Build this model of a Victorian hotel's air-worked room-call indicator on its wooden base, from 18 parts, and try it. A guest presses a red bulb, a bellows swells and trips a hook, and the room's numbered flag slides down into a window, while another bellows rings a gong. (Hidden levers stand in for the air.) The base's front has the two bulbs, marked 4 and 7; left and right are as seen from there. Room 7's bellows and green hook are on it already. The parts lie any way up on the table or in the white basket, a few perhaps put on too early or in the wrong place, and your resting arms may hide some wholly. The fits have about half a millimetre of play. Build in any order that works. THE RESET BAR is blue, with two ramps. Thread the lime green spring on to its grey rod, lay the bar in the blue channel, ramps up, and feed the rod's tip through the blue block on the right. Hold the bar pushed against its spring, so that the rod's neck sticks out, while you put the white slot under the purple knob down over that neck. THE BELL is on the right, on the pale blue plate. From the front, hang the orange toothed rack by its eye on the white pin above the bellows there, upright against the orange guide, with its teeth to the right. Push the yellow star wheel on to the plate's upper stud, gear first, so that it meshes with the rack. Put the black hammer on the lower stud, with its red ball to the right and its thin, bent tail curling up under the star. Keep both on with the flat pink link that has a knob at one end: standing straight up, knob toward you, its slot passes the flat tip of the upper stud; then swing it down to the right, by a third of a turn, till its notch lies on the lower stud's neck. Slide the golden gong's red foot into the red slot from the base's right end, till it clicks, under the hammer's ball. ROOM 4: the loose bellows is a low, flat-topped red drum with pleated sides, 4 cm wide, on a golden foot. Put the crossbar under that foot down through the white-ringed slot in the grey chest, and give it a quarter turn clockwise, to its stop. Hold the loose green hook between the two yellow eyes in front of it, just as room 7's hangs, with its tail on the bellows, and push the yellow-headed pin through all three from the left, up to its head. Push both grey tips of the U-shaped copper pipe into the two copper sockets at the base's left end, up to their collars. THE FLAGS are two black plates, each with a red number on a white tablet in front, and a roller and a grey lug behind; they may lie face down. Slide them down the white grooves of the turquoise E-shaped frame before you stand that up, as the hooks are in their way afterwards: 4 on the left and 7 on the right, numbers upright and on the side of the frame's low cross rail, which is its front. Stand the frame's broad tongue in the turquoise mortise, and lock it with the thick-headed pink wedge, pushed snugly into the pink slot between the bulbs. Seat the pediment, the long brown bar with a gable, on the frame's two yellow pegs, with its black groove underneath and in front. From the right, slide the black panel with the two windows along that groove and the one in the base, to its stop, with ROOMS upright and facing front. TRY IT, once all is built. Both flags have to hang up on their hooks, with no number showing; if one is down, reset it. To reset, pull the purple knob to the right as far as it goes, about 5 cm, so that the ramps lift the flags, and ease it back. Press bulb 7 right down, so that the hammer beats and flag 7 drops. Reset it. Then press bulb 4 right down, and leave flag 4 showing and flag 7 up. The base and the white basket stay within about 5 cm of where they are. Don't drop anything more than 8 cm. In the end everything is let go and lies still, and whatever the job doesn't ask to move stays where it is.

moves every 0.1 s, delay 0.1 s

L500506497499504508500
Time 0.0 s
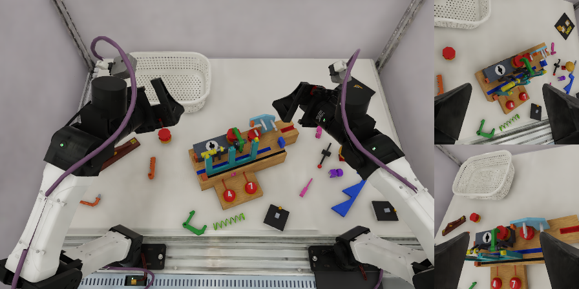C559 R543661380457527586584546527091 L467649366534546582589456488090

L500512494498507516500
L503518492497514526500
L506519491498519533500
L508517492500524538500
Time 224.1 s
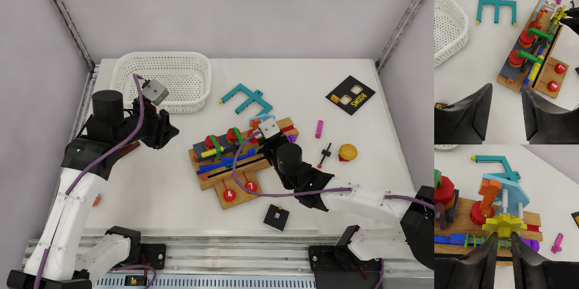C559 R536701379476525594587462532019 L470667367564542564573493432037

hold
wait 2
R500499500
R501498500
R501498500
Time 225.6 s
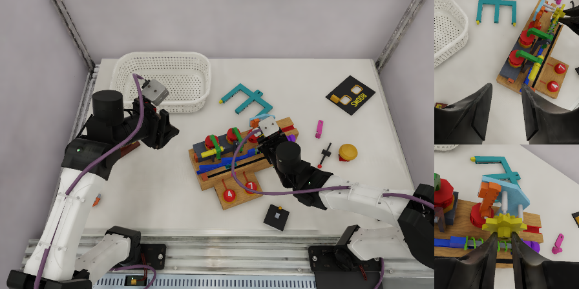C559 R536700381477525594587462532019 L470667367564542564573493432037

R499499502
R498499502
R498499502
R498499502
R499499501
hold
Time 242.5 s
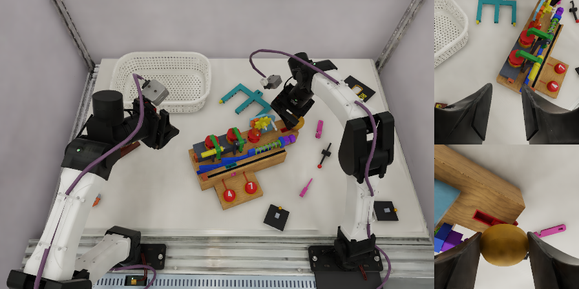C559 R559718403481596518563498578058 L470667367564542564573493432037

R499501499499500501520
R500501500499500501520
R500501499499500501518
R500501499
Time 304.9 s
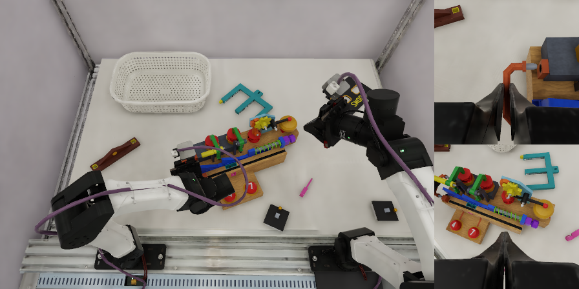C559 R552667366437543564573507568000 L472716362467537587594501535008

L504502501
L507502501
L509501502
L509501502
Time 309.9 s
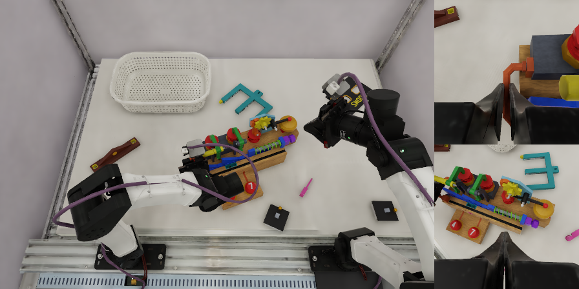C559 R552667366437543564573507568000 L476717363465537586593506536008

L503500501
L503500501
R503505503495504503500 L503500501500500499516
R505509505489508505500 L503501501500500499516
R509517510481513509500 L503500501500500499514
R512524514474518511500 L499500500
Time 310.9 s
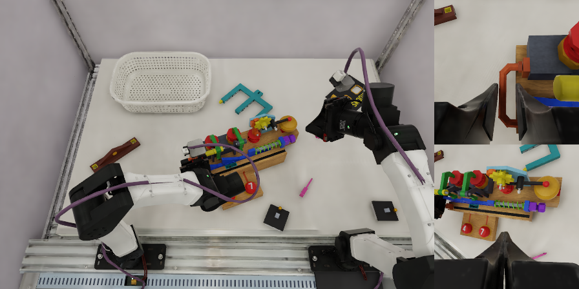C559 R558677373446557562584539538001 L477717363465537586593504536023

R520530519466532516512 L488489485498499503500
R519529519466533515500 L480487481498498504500
R520528519467534515511 L475482471494498506500
R521527519467535514507 L472478464491499507500
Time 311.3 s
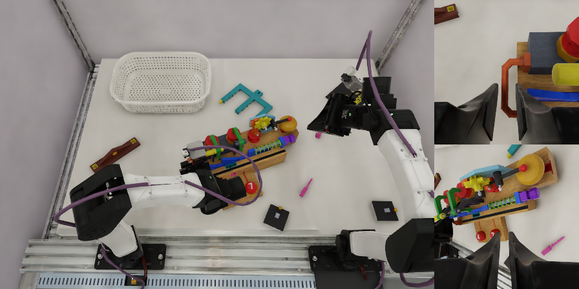C559 R563686379454569556582557496015 L477714359465537586593504536023

R522527518467536514512 L472480465479498507500
R523527517467536513508 L470485469467496507500
R523527516467537513512 L467490477456498503500
R523527515467538512508 L466493481449503500500
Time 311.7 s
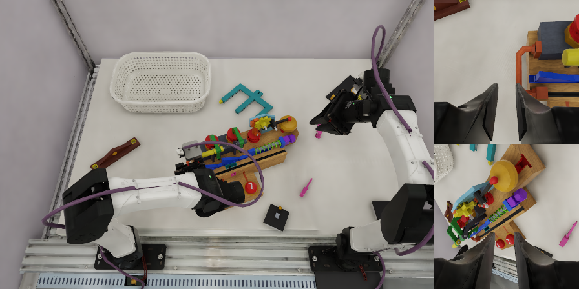C559 R570693385462579548566559454028 L474708353464554576592509537023

R524526515468539511513 L470492483450515493500
R524525514468539510508 L478488484453527486500
R526525514468540509509 L486481487465539480500
R527526513467541508500 L492474493477547475500
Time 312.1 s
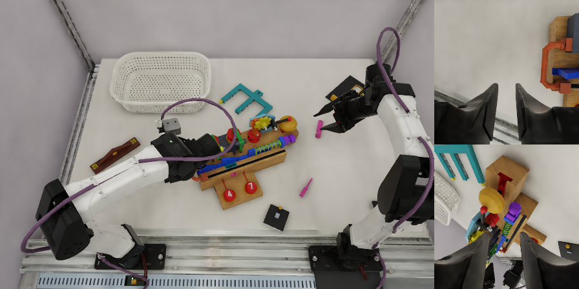C559 R576699392468587537537548420042 L463703353477584549595510528023

R528528512467541507500 L495468496494553474500
R528530510467542507500 L497464499508555475500
R528534511469541506500 L498463500521555480500
R528537511470541505500 L498465500530553485500
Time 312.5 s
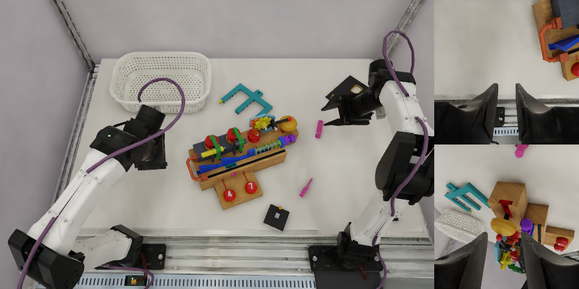C559 R584706399472593524501526403044 L456692354516584551599486492023

R523544510475534503500 L498474499532546493500
R518550507480527502500 L499479499532540497500
R508548497484517501500 L502485499527531500500
R501544491487511500500 L502490500523523501500
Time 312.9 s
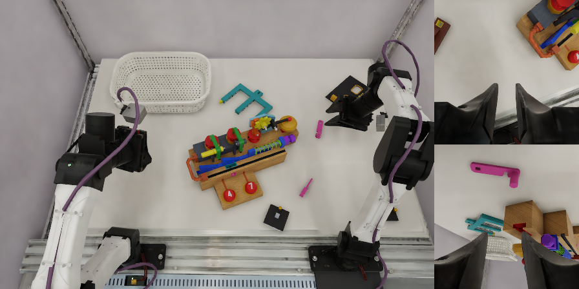C559 R589717404474595515474508404044 L451684354537566565591488460023

R500534487489506500500 L506495500515517501500
R499527486490504500500 L508499501510513500500
R501521488492503500500 L509500501506511499500
R500519487492502500500 L508502502504508498500
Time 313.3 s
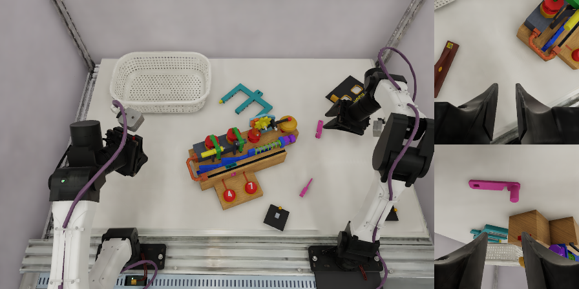C559 R589721404475596514470506405044 L450681354542559569587495451023

R500519486492501500500 L507504501502507498500
R499519485492501500500 L507504501502506498500
R499517487492501500500 L506503500502505498500
R499511491494501500500 L504501500502503499500
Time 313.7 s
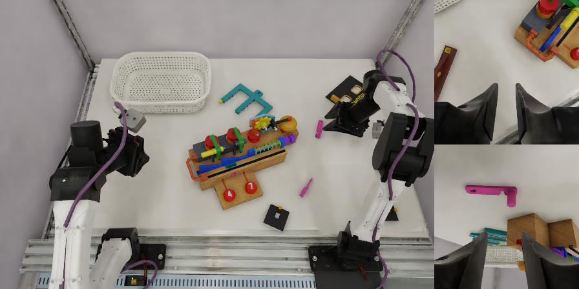C559 R589724402475596510469502405044 L452682354545558567585495448023

R500504495 L503499500
R500500497
R500498498
R499498498
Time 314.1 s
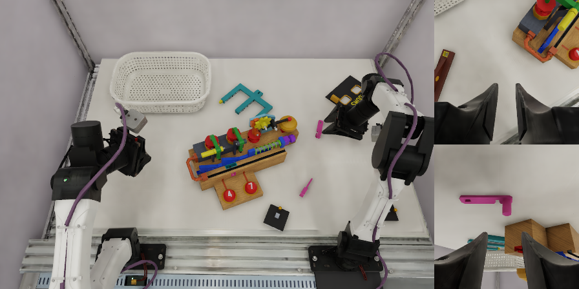C559 R590726401475596509469500405044 L452682354546557568584495446023

R499498498
R499498499
hold
hold
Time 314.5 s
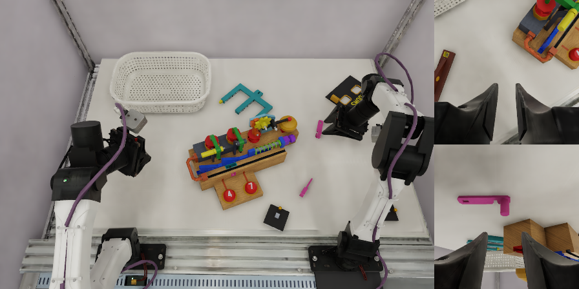C559 R589726401475596508469499405044 L452682354546557568584495446023

hold
hold
R500498501
hold
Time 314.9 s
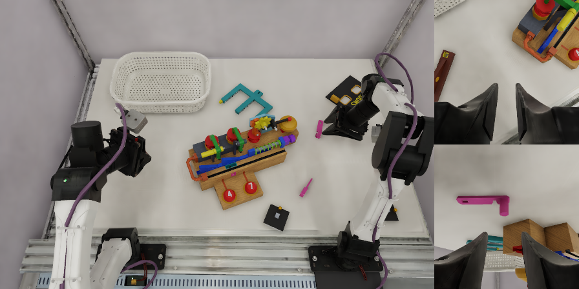C559 R589726401475597507469499405044 L452682354547557568584495446023

R500498501
hold
hold
hold
hold
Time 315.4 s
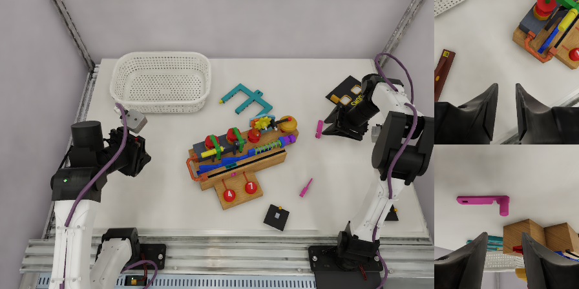C559 R589726401475597507469499405044 L452682354546557568585495447023

R499507504502500500500
R499515507503500499500
R497522505
R496526504
R495526502500499500500
R495524502
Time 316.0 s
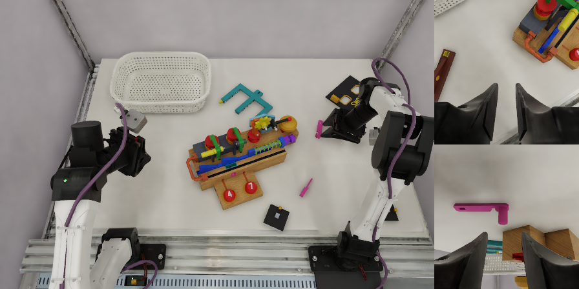C559 R588730400475596508469500405044 L452682354546557568585495447023

R497520503
R497517501
R498514501
R498512501
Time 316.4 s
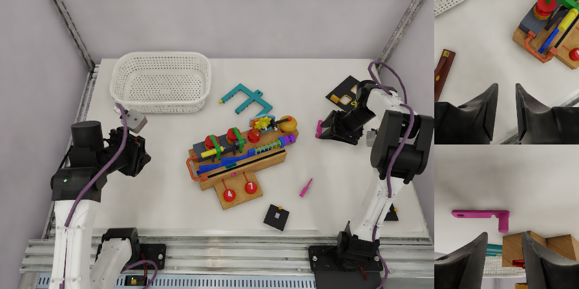C559 R588732401475596509469501405044 L452682354546557568585495447023

R498512500
R498512499
R498511499
R498507499499500500460
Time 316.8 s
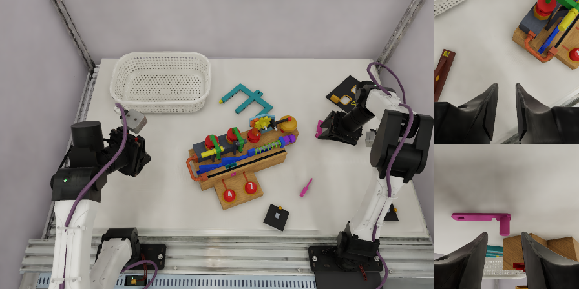C559 R588735401475596508469500405044 L452682354546557568585495447023

R499502500500500500460
R500499501500500499469
R501498500500500499489
R501498500500500500488
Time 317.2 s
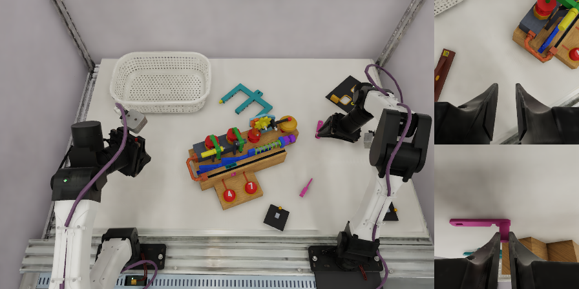C559 R588736401475597508469500405012 L452682354546558568585495447023

R501498500500500500488
hold
hold
hold
R501498501
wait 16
R499491499499499499490
R499483496498497499490
R497469498501491496490
R494458498503484494490
R487444500509473489490
